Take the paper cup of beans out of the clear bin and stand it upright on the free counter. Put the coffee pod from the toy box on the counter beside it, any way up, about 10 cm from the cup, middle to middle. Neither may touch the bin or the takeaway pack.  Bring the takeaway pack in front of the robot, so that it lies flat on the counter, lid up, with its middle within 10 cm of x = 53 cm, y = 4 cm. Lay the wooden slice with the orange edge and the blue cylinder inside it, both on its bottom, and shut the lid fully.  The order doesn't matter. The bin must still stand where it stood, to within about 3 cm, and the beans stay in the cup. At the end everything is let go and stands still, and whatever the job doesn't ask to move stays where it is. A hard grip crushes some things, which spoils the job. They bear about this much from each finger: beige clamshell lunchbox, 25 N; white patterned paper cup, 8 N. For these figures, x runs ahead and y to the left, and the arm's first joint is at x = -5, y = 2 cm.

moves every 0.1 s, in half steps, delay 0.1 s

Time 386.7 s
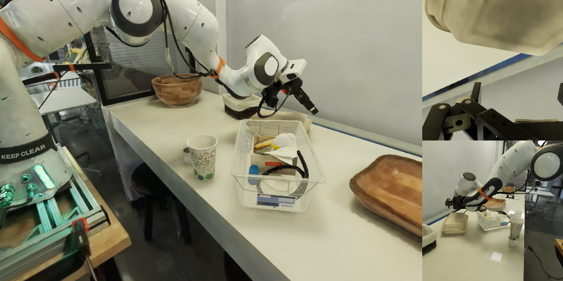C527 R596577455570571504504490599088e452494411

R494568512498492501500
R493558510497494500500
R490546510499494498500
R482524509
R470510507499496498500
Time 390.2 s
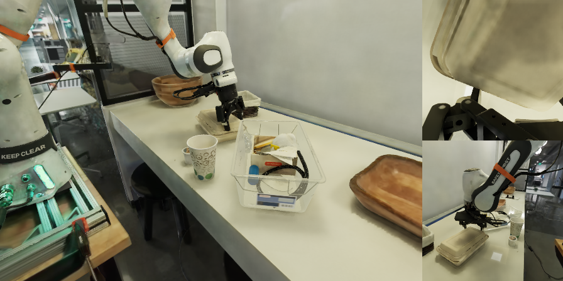C527 R519591451519597486565498576088e426454418

R398490487509538516500
R393490488510538517500
R396490488511536514500
R402490489511534514500
R408488491511532512500
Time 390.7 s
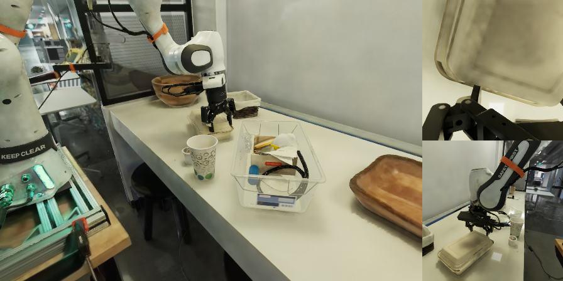C527 R506592450510599489579499562088e423449415

R415488494510530510500
R425486496510528507500
R434486499511526504500
R453486500508518501500
R458486501508516501500
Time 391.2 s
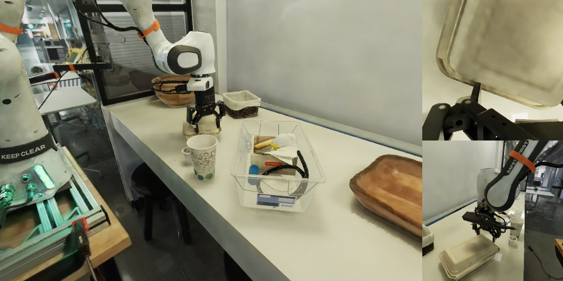C527 R492592447502600494589501545088e419444411

R462486503507516502500
R464486505507514502500
R472486506506510501500
R476486505504510499500
R478486507504510499500
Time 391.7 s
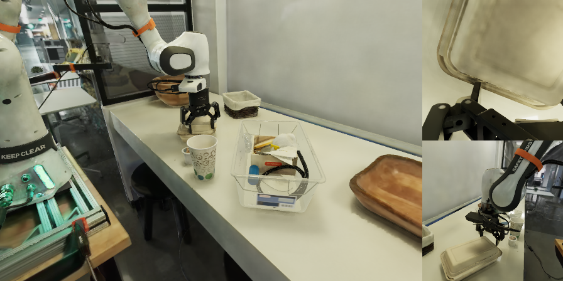C527 R486592447500600497593501538088e417442410

R476486508506510501500
R474486509506510501500
R478486507506510501500
R483486508504506499500
R489486508
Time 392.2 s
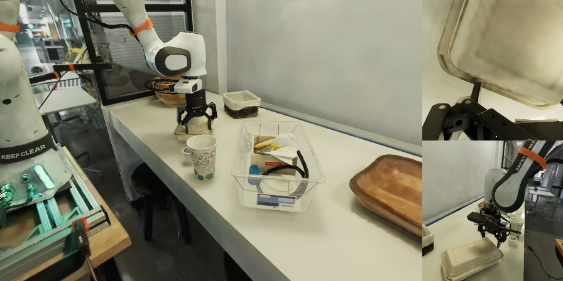C527 R483592447499600498594501533088e416441409

R492486509
R494486509
R496486508
R496486508
R498490507
